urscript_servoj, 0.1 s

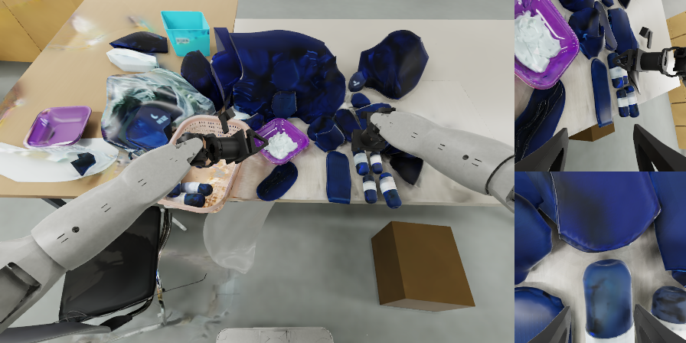R joints -59 -38 85 56 -111 -41 -31, 736 -317 51, 29 -3 -96, -10 -99 0, 51. L joints 34 46 -54 -97 111 29 -11, 615 57 224, 43 -76 -49, -20 -61 76, 53. Torso joints -224. Base. Head 0 57. Camera 158 60 799, 54 0 -84, -1 -100 -1
servoj([-1.0344, -0.6707, 1.4874, 0.9854, -1.9289, -0.7123, -0.5423]) # right
rq_move(111) # right
servoj([0.5890, 0.8050, -0.9458, -1.6987, 1.9439, 0.4988, -0.1986]) # left
rq_move(105) # left
set_torso([-0.224])
set_base([0.000, 0.000, 0.0000])
set_head([0.0000, 0.9999])

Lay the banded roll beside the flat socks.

servoj([-1.0534, -0.7291, 1.4636, 1.0844, -1.9605, -0.7192, -0.6004]) # right
rq_move(108) # right
rq_move(102) # left
set_base([0.000, 0.000, -0.0001])
set_head([0.0000, 0.9988])
